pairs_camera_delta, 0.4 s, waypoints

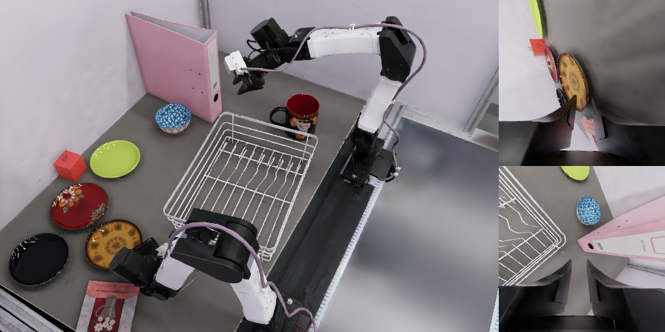R -36 -235 1266, -79 44 43, -40 -90 17, 32. L -308 237 1102, -35 -23 91, 44 82 37, 31. Camera 1031, 0 -63 -78

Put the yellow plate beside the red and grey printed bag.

R: position x=+0 y=+0 z=+0 rotation rx=+0.1 ry=-0.1 rz=-0.1 grip=-1 | L: position x=+20 y=+8 z=-50 rotation rx=-0.4 ry=+0.3 rz=-0.8 grip=+1
